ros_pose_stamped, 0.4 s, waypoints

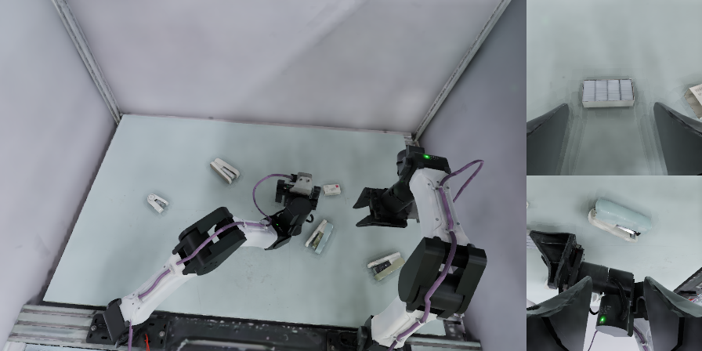R 313 -283 158, 0 21 -98, -100 -5 -1, 49. L 465 -126 32, 98 -13 -15, -12 -99 2, 80. Camera -84 -28 938, 54 2 -84, 7 -100 2
right_pose: {position: {x: 0.3132, y: -0.2832, z: 0.1584}, orientation: {x: -0.722, y: 0.684, z: 0.073, w: 0.074}}
right_gripper: {position: 0.0493}
left_pose: {position: {x: 0.4653, y: -0.1255, z: 0.0324}, orientation: {x: 0.758, y: -0.040, z: 0.650, w: 0.048}}
left_gripper: {position: 0.0795}

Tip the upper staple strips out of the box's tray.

right_pose: {position: {x: 0.3132, y: -0.2832, z: 0.1584}, orientation: {x: -0.722, y: 0.684, z: 0.073, w: 0.075}}
right_gripper: {position: 0.0500}
left_pose: {position: {x: 0.4829, y: -0.1266, z: 0.0145}, orientation: {x: 0.763, y: -0.042, z: 0.644, w: 0.042}}
left_gripper: {position: 0.0803}
